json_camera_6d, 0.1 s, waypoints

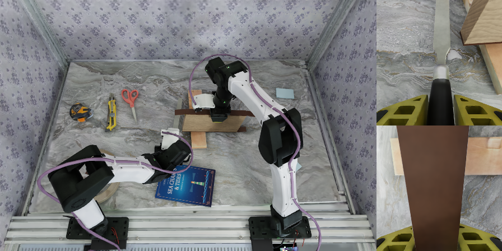R 101 -37 992, -13 49 86, -5 -87 49, 22. L -61 76 1013, 8 -35 93, 99 9 -6, 21. Camera 971, 0 -49 -87
{"right": {"position": [0.101, -0.037, 0.992], "rotation": [-0.990, -0.020, -0.139, -0.051, -0.872, 0.487], "gripper": 0.022}, "left": {"position": [-0.061, 0.076, 1.013], "rotation": [0.065, -0.934, -0.352, 0.994, 0.090, -0.057], "gripper": 0.021}}

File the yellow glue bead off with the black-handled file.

{"right": {"position": [0.097, -0.029, 0.997], "rotation": [-0.990, -0.008, -0.138, -0.062, -0.865, 0.498], "gripper": 0.001}, "left": {"position": [-0.044, 0.119, 1.006], "rotation": [0.036, -0.930, -0.365, 0.999, 0.043, -0.012], "gripper": 0.000}}
